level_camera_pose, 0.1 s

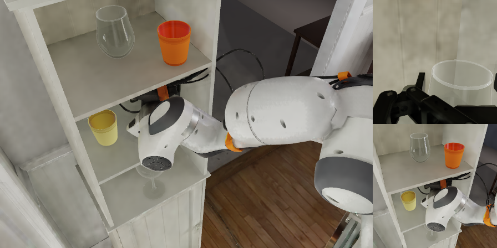R -97 636 771, -8 7 99, 100 0 8, 88. Camera 981, 0 74 67, 100 0 0
R476659443492507599600500508088

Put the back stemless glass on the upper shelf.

R475659443490506599600500510088
